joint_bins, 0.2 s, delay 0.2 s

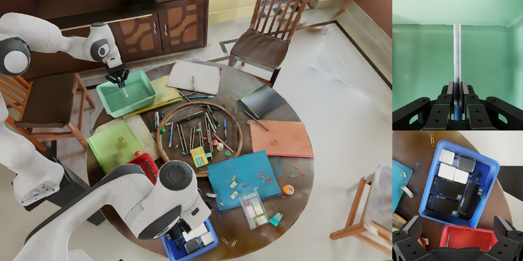R joints 1 -40 -1 -153 0 113 45, 332 -305 317, 0 0 -100, -100 -2 0, 85. L joints 24 23 -4 -116 -10 130 85, 545 466 118, -7 -20 -98, -97 24 2, 8. Camera 242 -466 1122, 35 38 -86, 74 -67 0

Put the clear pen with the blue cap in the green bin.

128 128 128 128 128 128 128 255 128 135 128 130 128 133 129 0
